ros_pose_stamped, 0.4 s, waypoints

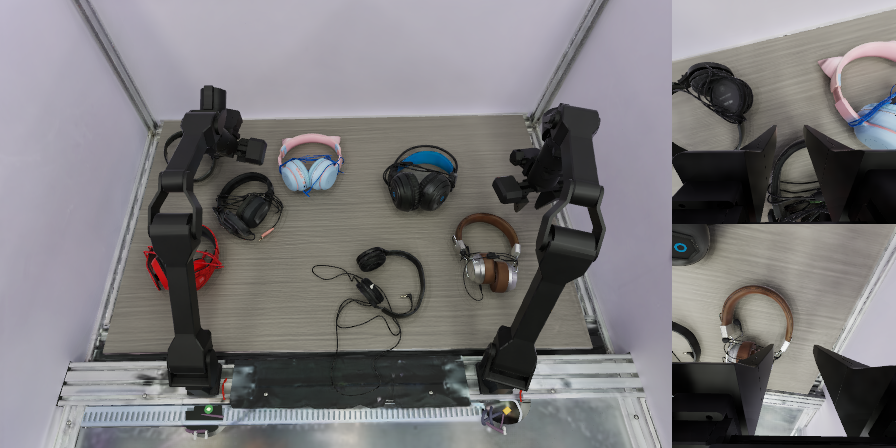R 352 -414 139, -11 0 -99, 16 -99 -2, 45. L 556 286 97, 45 -7 -89, -23 -97 -3, 31. Camera -171 9 960, 51 2 -86, 0 -100 -2
right_pose: {position: {x: 0.3524, y: -0.4139, z: 0.1394}, orientation: {x: -0.995, y: -0.081, z: 0.057, w: 0.006}}
right_gripper: {position: 0.0451}
left_pose: {position: {x: 0.5561, y: 0.2857, z: 0.0970}, orientation: {x: 0.965, y: -0.114, z: 0.235, w: 0.011}}
left_gripper: {position: 0.0308}

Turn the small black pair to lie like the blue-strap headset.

right_pose: {position: {x: 0.3521, y: -0.4139, z: 0.1396}, orientation: {x: -0.995, y: -0.078, z: 0.057, w: 0.003}}
right_gripper: {position: 0.0450}
left_pose: {position: {x: 0.5280, y: 0.3621, z: 0.1066}, orientation: {x: 0.961, y: -0.175, z: 0.170, w: -0.132}}
left_gripper: {position: 0.0310}
